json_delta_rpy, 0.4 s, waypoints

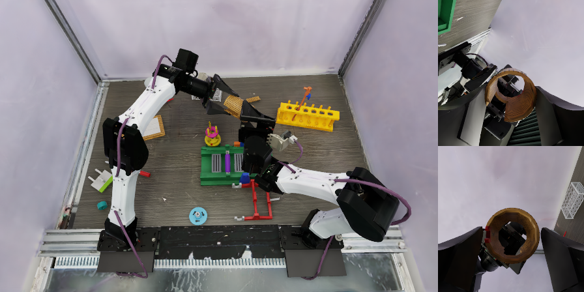R 337 -98 269, 99 -17 -1, -1 0 -100, 77. L 382 -50 264, -7 -89 -46, 52 -42 74, 60. Camera -171 -29 950, 50 2 -87, -1 -100 -3

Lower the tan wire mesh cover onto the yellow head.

{"right": {"position": {"x": -56.7, "y": 2.4, "z": -2.8}, "rotation": {"roll": -5.0, "pitch": -0.2, "yaw": 5.6}}, "left": {"position": {"x": 0.9, "y": 2.0, "z": -1.0}, "rotation": {"roll": 0.7, "pitch": -3.2, "yaw": -0.9}, "grip": 0.52}}
